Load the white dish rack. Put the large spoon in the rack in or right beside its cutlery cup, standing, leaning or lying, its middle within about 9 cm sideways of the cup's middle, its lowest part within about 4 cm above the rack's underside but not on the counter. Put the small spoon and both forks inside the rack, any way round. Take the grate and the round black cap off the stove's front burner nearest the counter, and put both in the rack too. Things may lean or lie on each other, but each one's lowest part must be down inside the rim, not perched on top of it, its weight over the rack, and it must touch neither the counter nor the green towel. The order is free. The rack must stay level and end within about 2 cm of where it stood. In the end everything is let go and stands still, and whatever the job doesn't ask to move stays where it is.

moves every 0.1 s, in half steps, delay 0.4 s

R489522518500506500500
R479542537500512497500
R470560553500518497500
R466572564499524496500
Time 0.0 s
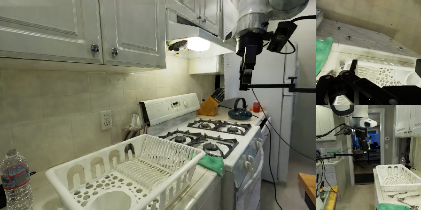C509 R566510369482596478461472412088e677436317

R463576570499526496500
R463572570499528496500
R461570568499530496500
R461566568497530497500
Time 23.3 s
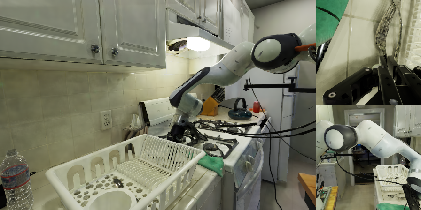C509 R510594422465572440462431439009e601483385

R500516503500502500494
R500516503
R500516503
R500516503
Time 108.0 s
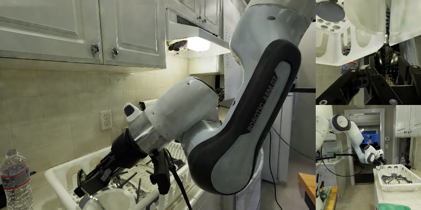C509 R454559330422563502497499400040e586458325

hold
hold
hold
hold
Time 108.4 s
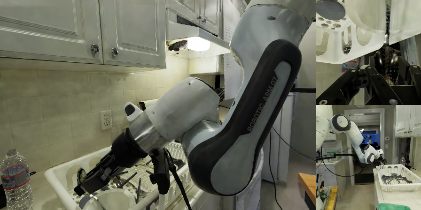C509 R454558330421561502497499400040e586458324

hold
hold
hold
R500498500500500500522
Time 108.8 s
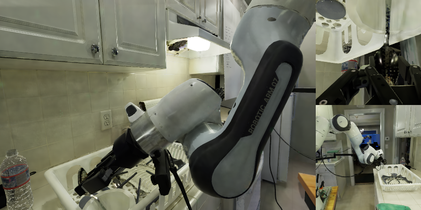C509 R454559330421561502497500400040e586458324

R500498500500500500522
R502498499500500500522
R502498499500500500516
R503498500500500500506
R506496500
R521484500
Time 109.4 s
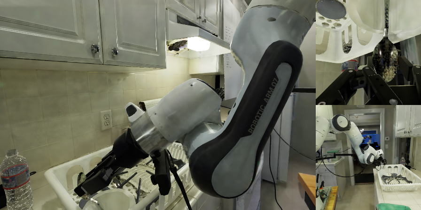C509 R454558330421561502497500400051e586458324

R538472498
R562446498500500497527
R582420497500500497527
R592394496499500496525
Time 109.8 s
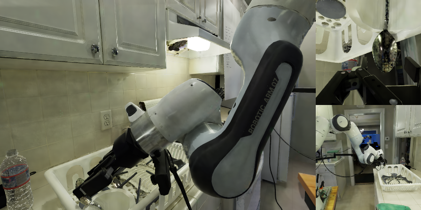C509 R454558330420560502497500400061e587458324

R600376495499500496515
R582408497499498493506
R564446497499498493500
R543480497499498493500
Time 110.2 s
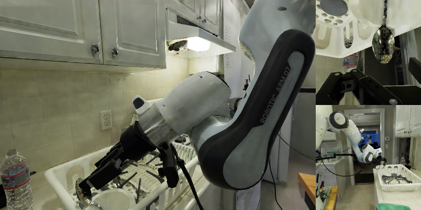C509 R459552330419559503497500400078e591453324

R527502498499498493500
R516510497502498493500
R510506496500498494500
R507500496
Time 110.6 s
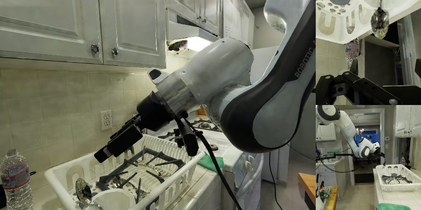C509 R468538330419558502497500400088e604443325

R505496496
R503494497
R503494500
hold
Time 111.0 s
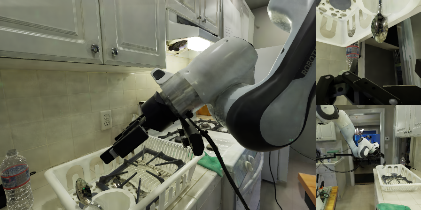C509 R470539330420560502497500400088e605442325

hold
hold
hold
hold
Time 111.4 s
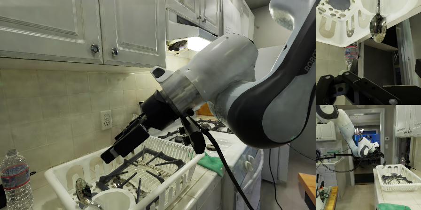C509 R470538329421561502498500400088e606442325

hold
hold
hold
hold
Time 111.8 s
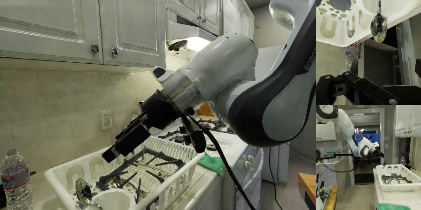C509 R471538330421561502498500400088e606441325

hold
hold
hold
hold
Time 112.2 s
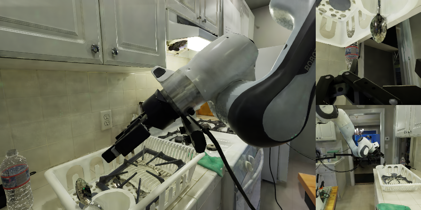C509 R471538330421561502498500400088e606441325

hold
hold
hold
hold
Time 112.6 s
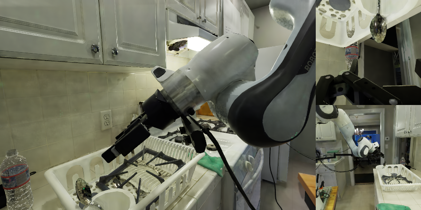C509 R471538330421561502498500400088e606441325

done
